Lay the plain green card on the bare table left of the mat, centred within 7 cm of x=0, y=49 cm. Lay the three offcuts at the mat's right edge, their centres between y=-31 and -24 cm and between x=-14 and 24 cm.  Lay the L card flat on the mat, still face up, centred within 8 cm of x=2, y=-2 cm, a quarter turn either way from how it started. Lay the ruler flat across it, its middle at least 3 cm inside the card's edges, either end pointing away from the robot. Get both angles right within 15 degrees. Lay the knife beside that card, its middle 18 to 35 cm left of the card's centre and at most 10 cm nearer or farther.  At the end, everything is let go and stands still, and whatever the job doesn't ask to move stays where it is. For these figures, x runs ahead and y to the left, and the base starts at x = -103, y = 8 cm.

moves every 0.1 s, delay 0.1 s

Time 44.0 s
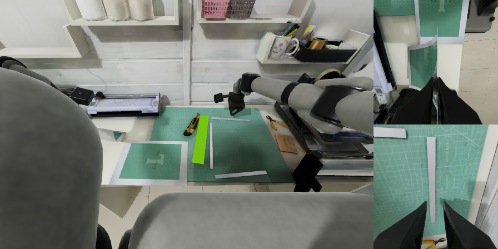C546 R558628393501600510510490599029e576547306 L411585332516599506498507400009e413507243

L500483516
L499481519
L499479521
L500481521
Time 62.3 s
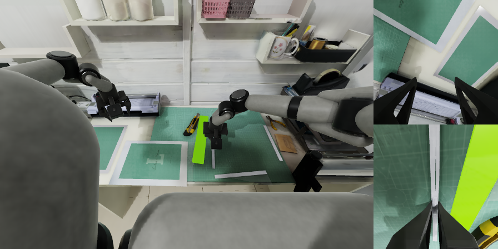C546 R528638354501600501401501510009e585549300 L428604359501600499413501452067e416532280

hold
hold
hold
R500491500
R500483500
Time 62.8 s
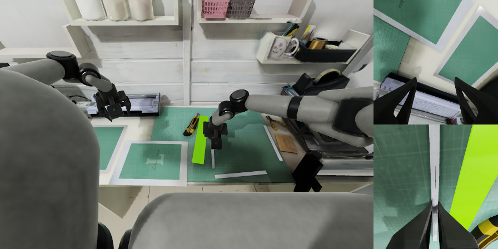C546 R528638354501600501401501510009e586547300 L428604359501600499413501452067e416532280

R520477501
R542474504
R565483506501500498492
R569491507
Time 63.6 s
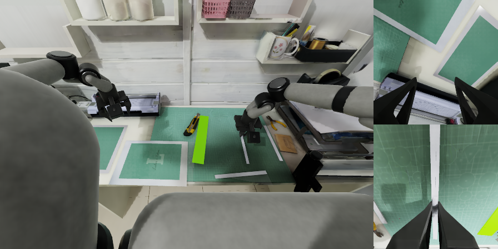C546 R568630356501600502400501507009e598539291 L428604359501600499413501452067e416532280

R569497503
R567498503500500500492
R547510500
R530522498
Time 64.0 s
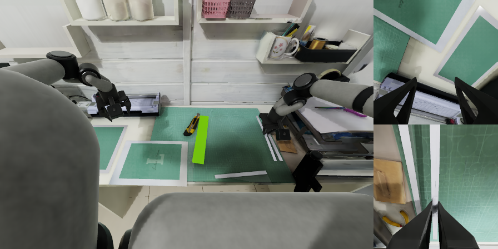C546 R595629358502600503400502507009e601542289 L428604359501600499413501452067e416532280

R509523496
R498517498
R494505503500499501514
R497498505501499500514
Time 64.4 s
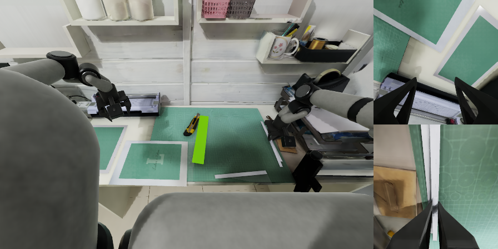C546 R597638356501600500400501506010e601546289 L428604359501600499413501452067e416532280

R499497504501500500512
R499497503
R499496503
R499496503
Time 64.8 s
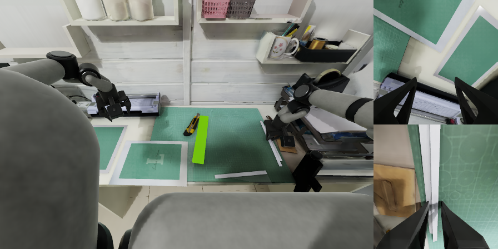C546 R597638356502600500400501506021e601546289 L428604359501600499413501452067e416532280

R499497503
R499489503 L507502502501502500500
R499482502 L515504504502505500500
R494473493500507499511 L534508508505511500500
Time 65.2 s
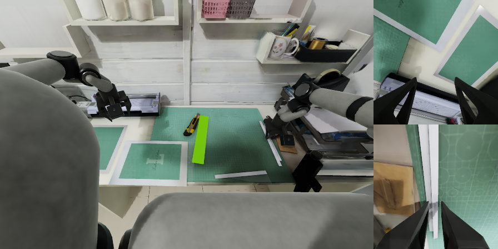C546 R595634358498600502400498506021e602543288 L430604359500600501411500454067e416533281

R491470483500513498511 L549511512507516500500
R483481473500523497507 L562515514508519499500
R478491467500532496500 L563517514508520499500
R472499458498534497500 L565516515508520499500
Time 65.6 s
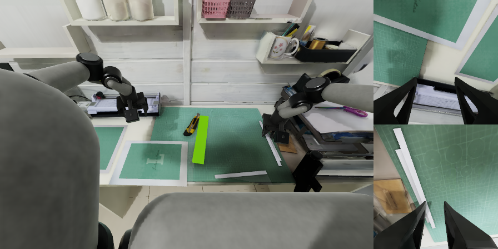C546 R584627349498600503407497537031e607533280 L450609365500599512403503477067e419538285

R472500458498534497500 L565516514508520499500
R473498460499534497500 L567515514509520499500
R470499459498534498500 L567516513508521499500
R468500457497534499500 L567516513508521499500
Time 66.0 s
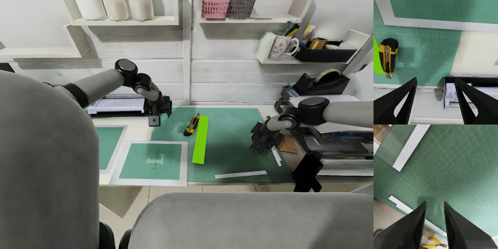C546 R569628333499600504436497577032e610527270 L475615371504597524400503505067e427549293

R467501457497534499500 L568515514508520499500
R466501459498532499500 L562515512507519499500
R464501462499530500500 L559514511507518499500
R468502470499520502500 L543510507505513499500
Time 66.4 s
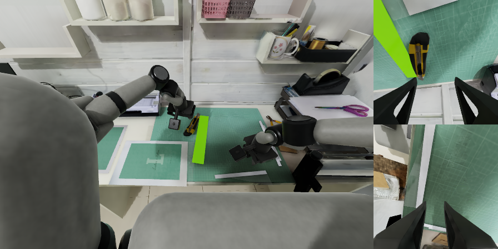C546 R557627319503600502481498598031e610528270 L499620377512593534406500533067e438558300

R477503477499512502500 L529507503502508498500
R492503489499507500500 L512504501500504499500
R496502494 L503504499
R497499498 L500503498
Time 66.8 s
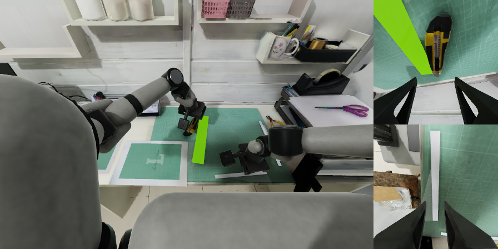C546 R552629313502600501491499600032e610533273 L506621379516592535408501539067e444561302

R498500498 L500502499
R498500498 L500502499
R498500498 L500503498
R498500498 L500502499
R499500498 L500501499
hold
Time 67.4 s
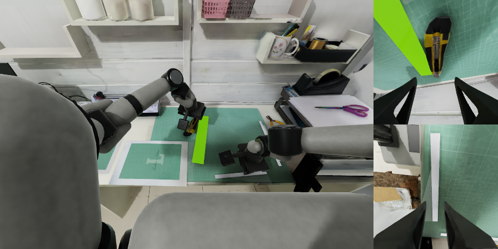C546 R552629313501600501491500600032e610533273 L506621379516592535408501539067e444561302

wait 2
L500507500
L500514500
R501508500 L500522501
R501516500 L501527500
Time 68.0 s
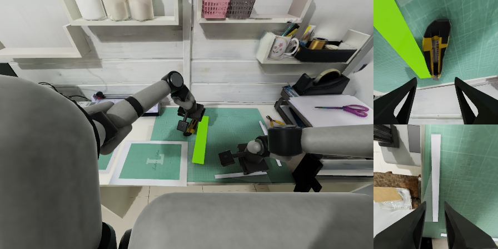C546 R551629312501600500491500600032e609534273 L505626379516592535408501540067e445563302

R501522502 L502526500500501500500
R502524503501501500500e495510509 L503523499
R501518503e495505507 L502514501
R500510501 L502509500
